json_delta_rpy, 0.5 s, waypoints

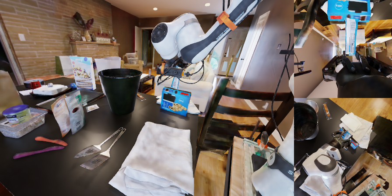R 492 -286 318, 6 -89 -45, 100 8 -1, 46. Camera 218 419 430, 53 -74 -41, -80 -60 4

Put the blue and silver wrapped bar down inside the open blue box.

{"arm": {"position": {"x": 0.3, "y": -16.2, "z": -3.9}, "rotation": {"roll": -15.6, "pitch": -1.1, "yaw": 0.0}, "grip": 0.07}}
